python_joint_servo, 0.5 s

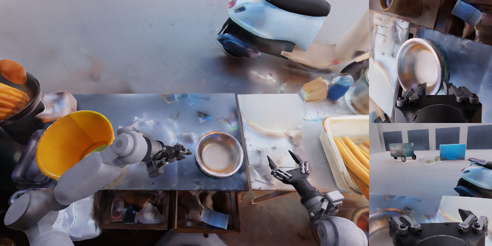R joints -97 62 71 133 41 -36 -27, 419 -339 274, 93 24 -28, 24 -97 -2, 90. L joints 4 -40 22 -118 13 -10 72, 426 18 237, 21 -54 -81, -28 77 -58, 36. Camera 153 1 974, 50 4 -86, 1 -100 -3
right.servo_j([-1.687, 1.079, 1.239, 2.327, 0.708, -0.635, -0.471])
right.gripper.move(0.090)
left.servo_j([0.078, -0.698, 0.378, -2.067, 0.225, -0.169, 1.257])
left.gripper.move(0.036)

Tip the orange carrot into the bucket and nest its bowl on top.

finish()
